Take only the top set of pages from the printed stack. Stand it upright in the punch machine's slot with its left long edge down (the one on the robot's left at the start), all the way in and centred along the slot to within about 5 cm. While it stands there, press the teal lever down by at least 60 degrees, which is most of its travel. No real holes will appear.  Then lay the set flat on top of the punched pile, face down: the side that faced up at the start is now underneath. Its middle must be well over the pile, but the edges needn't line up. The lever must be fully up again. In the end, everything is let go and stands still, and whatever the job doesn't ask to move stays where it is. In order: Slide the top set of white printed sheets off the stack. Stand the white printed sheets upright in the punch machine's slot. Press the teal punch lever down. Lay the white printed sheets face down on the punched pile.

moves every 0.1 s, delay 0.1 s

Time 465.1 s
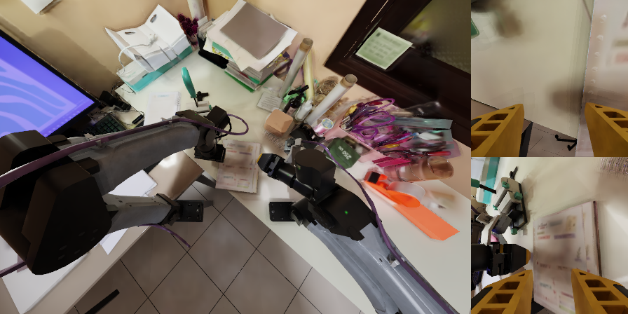C573 R524613286449561561570570489032 L476634293500600498599500483055

hold
L508501499507500496500
L517501498513499491500
L523502496519499487500
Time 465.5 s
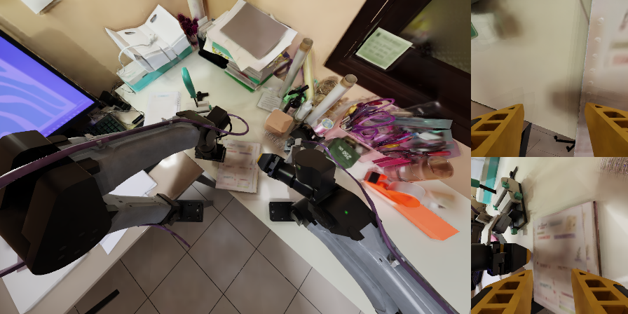C573 R524613286449561561570570489032 L479635292504600503598497483055

L523499498521498485500
L518497503517497487500
L517497508516496488500
L516498507515497490500
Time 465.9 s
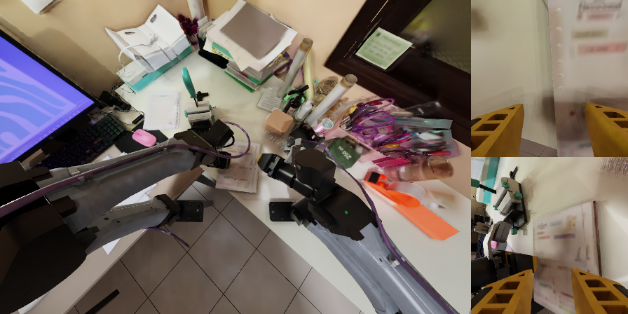C573 R524613286449561561570570489032 L485636290516597517598487483055

L511498504513498492500
L506498505511498495500
L502498508509497496500
L500502506507498498500
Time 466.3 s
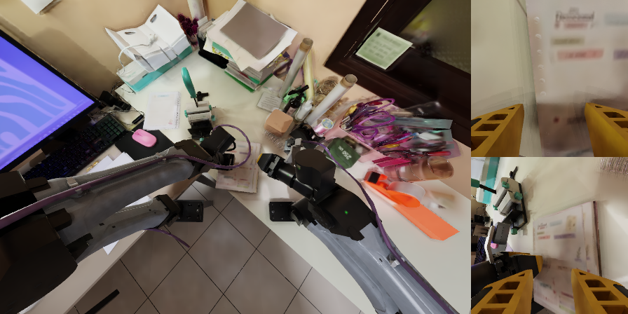C573 R524613286449561561570570489032 L488636291521595522597483483055

L498505504506499499500
L497505503505499500500
L496507502504499501500
L496509502504499501500
